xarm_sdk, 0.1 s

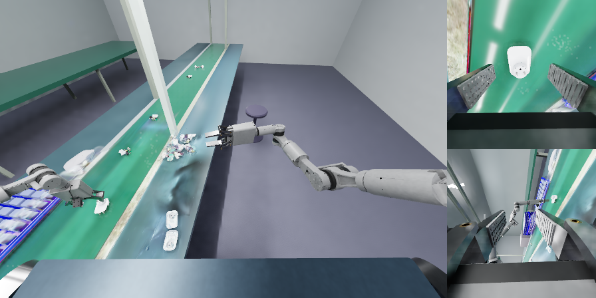R 541 64 390, -21 98 -3, 10 -1 -100, 48. L 410 658 94, 14 12 -98, -30 95 8, 79. Base. Camera 56 0 815, 71 0 -70, 0 -100 -1
right.set_servo_cartesian([541.4, 63.9, 389.6, -91.5, -5.3, 12.3])
right.set_gripper_position(501)
left.set_servo_cartesian([410.3, 657.5, 94.5, 175.6, 9.6, -163.0])
left.set_gripper_position(833)
base.move(0.0, 0.0, 0.0)

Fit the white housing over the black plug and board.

finish()
